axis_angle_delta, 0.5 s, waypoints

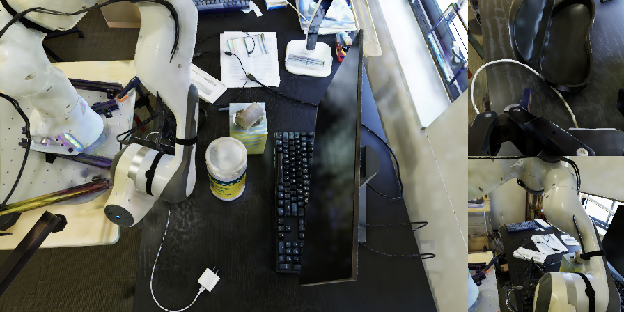R 291 -84 35, 24 76 -60, 95 -32 -2, 88. Camera 442 -538 880, 3 45 -89, 100 -7 0

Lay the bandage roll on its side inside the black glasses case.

position: 3.6 1.5 14.3; rotation: -0.74 0.48 -0.47 33.5
